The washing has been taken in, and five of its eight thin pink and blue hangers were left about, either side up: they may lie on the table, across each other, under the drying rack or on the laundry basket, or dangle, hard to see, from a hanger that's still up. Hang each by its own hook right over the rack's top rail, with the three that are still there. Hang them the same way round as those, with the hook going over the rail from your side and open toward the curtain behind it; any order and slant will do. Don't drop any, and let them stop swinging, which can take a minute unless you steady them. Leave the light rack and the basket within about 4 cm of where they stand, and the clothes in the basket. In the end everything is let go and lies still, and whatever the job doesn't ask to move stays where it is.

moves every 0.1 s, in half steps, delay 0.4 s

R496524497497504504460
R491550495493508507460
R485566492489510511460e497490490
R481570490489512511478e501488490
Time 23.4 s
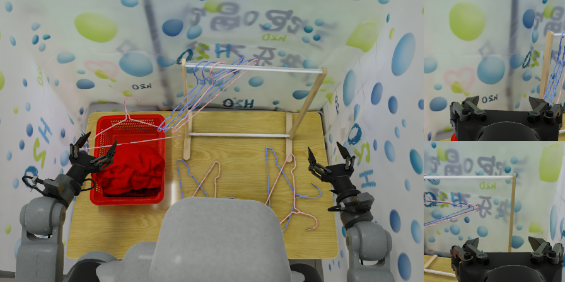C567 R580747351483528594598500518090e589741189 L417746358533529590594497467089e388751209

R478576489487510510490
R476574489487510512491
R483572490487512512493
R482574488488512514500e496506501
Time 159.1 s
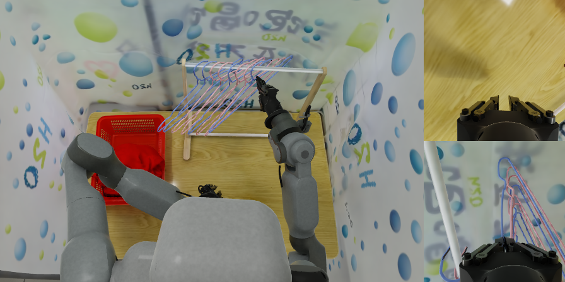C567 R535746410474527593495595471004e565777265 L502820336520585548438473574019e411722331

R504514499
R504508499
R502504500
R502504500
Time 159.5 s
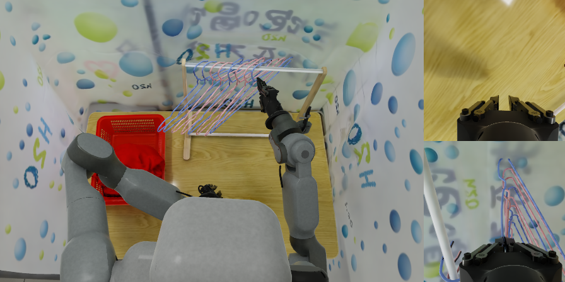C567 R536749411474527593495595471004e565777263 L502820336520585548438473574019e411722331

R502502500
R502504500
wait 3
R502502498498502500516
R502502498498502500516
R498500500500500500513
R496498501
hold
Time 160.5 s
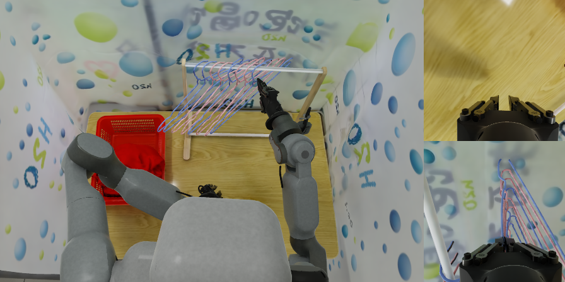C567 R536750411474527593495595471004e565777263 L502820336520585548438473574019e411722331

hold
hold
hold
hold
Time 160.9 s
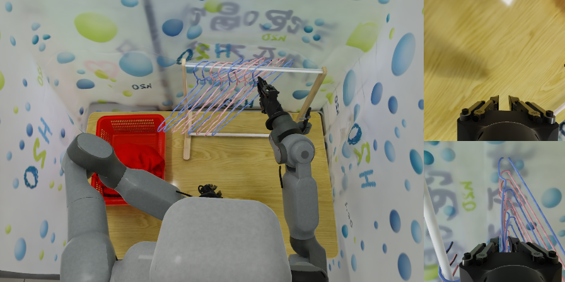C567 R536751411475528593495595470019e565777263 L502820336520585548438473574019e411722331

hold
hold
hold
hold
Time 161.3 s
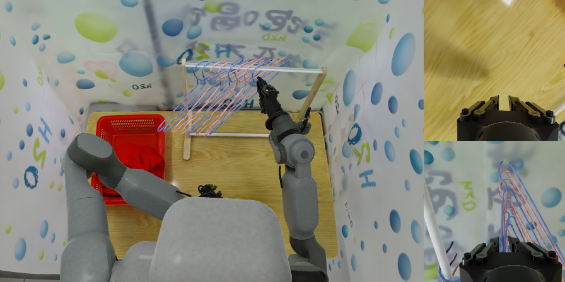C567 R536751411475528593494595470019e565777263 L502820336520585548438473574019e411722331

hold
hold
hold
hold
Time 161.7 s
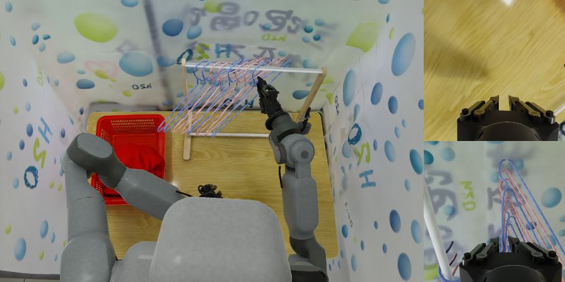C567 R536751411475528593494595470019e565777263 L502820336520585548438473574019e411722331

hold
hold
hold
hold
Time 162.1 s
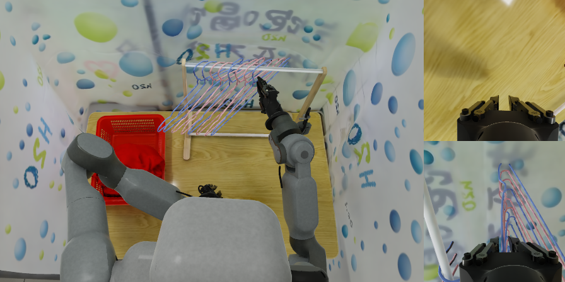C567 R536751411475528593494595470019e565777263 L502820336520585548438473574019e411722331

hold
hold
hold
hold
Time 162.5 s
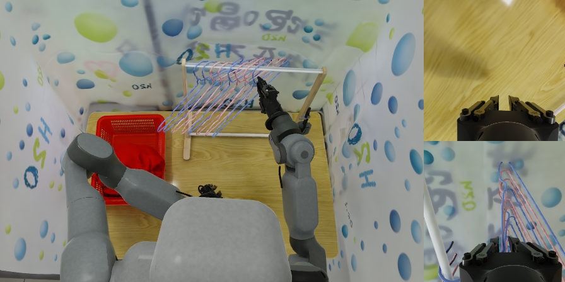C567 R536751411475528593494595470019e565777263 L502820336520585548438473574019e411722331

hold
hold
hold
hold
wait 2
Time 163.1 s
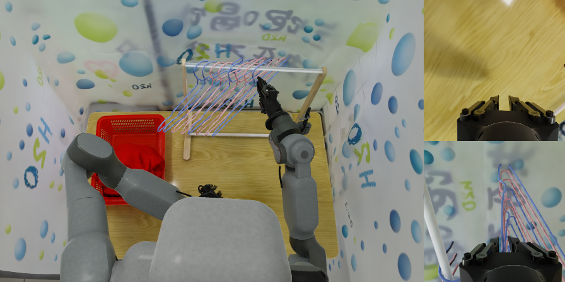C567 R536751411475528593494595470019e565777263 L502820336520585548438473574019e411722331

R506494481
R511488464
R517490449
R519490445
R536498455500504500500
R550506469502508500500
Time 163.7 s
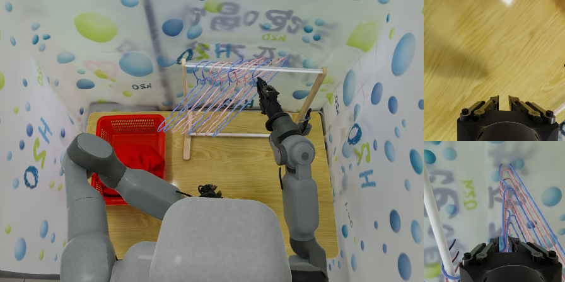C567 R536750410475527593494595470019e565777262 L502820336520585548438473574019e411722331

R550510479502508500500
R528508486e523494475
R525506489e523492479
R525506489500504500500
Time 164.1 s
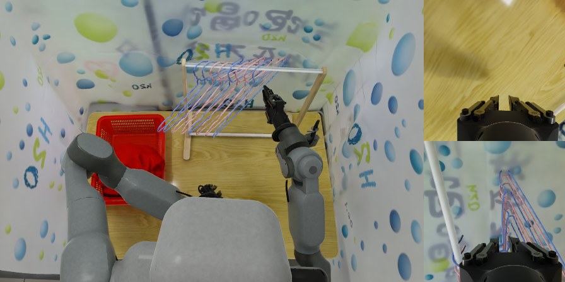C567 R541747400476527593493596471019e567778253 L502820336520585548438473574019e411722331

R527506490
R519506491e514496482
R517504492502502500500e516494484
R519504493
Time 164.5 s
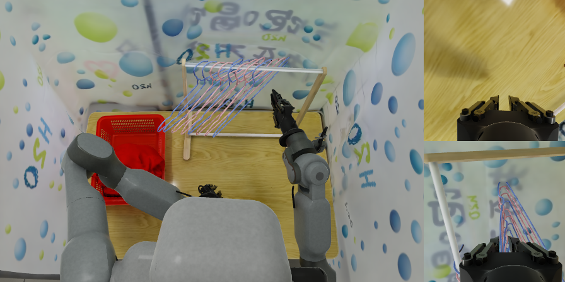C567 R548748397479526594492596472019e570777248 L502820336520585548438473574019e411722331

R517506492500504500500
R517504494
R511504494
R506504497
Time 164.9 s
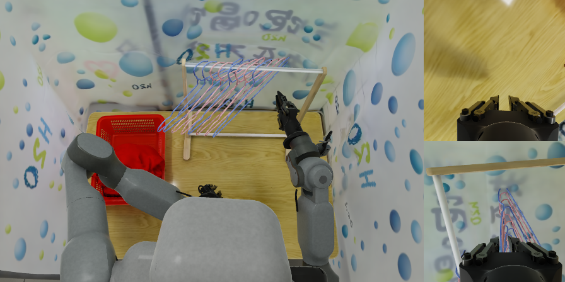C567 R551749395481524595491596473019e572776245 L502820336520585548438473574019e411722331

R504502497
hold
hold
hold
